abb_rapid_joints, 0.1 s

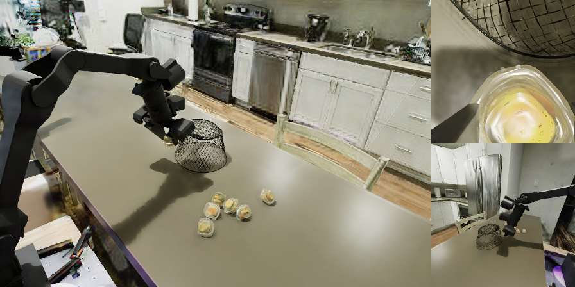R joints 13 118 103 -56 0 0, 461 107 113, 32 7 -95, 22 -97 0, 40. Camera 59 -506 517, 60 63 -49, 74 -67 5
MoveAbsJ [13.1,118.0,102.8,-55.8,0.2,0.2], vmax, fine, tool0;
g_MoveTo 39.9;

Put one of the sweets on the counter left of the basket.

MoveAbsJ [21.4,117.7,102.3,-56.5,0.2,0.1], vmax, fine, tool0;
g_MoveTo 38.2;
